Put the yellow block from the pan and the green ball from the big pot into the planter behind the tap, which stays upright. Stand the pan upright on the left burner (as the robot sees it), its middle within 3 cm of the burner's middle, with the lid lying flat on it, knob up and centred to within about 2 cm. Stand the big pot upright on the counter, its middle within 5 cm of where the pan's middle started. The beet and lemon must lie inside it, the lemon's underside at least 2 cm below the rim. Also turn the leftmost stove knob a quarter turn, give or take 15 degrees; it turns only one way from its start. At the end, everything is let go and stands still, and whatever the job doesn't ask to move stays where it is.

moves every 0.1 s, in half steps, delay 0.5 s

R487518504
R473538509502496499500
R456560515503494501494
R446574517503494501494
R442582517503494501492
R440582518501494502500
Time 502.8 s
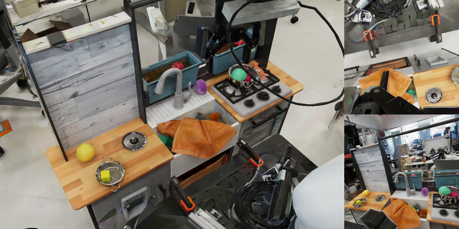C547 R532611394503599487407498464088e592536301

R437582517501496502494
R437580517501496502500
R437580517502496504494
R437580517502496504500
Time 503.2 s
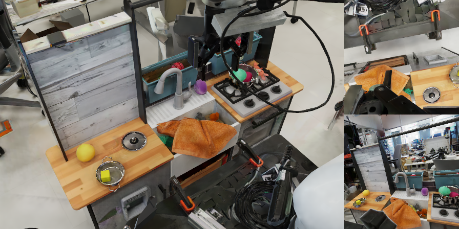C547 R526620396504599489408499461082e589534305

R437580517502498504493
R438580515501498502500
R436580516501498502495
R437580517503498501500
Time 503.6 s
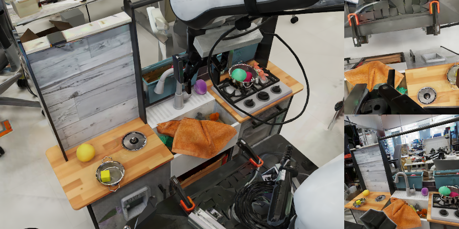C547 R517632399504599490410499456076e584533313

R436578520503498501494
R437578522503496501500
R439576525503496501494
R438576528504496500500
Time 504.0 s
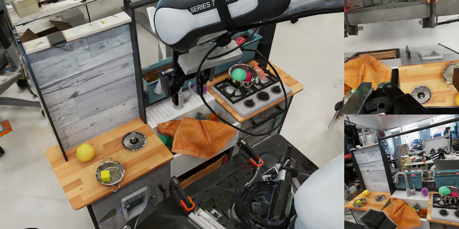C547 R509644402503600491412499453069e578532322

R438578528504496500495
R436578529
R435580527503496501494
R436580529503496501500
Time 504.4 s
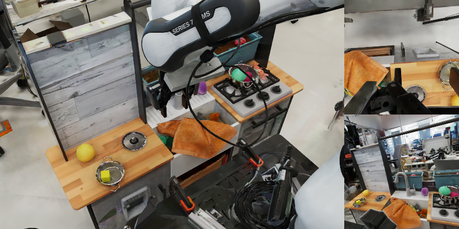C547 R501655403502600492413498450062e571533331

R436582529504496500494
R435582527504496500500
R435582527503496501495
R435582527503496501500
